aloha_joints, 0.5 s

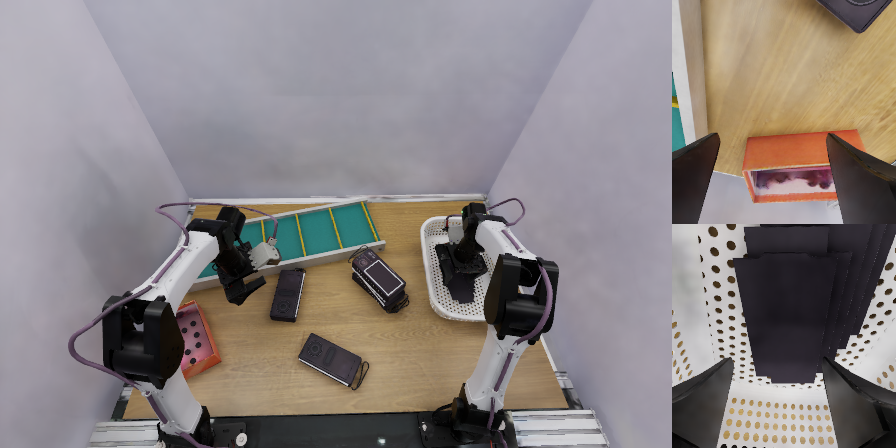R joints -13 117 89 -55 -2 -18, 370 -391 47, 12 2 -99, 8 -100 -1, 72. L joints -11 107 89 -68 8 55, 343 245 115, 5 -15 -99, -91 -40 2, 86. Camera -66 -8 887, 62 -3 -78, -5 -100 -1
[-0.187, 1.859, 1.557, -1.181, 0.146, 0.957, 1.00, -0.228, 2.049, 1.561, -0.968, -0.034, -0.307, 0.84]

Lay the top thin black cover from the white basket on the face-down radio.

[-0.187, 1.859, 1.557, -1.180, 0.146, 0.957, 1.00, -0.235, 2.061, 1.548, -0.909, -0.041, -0.319, 0.83]
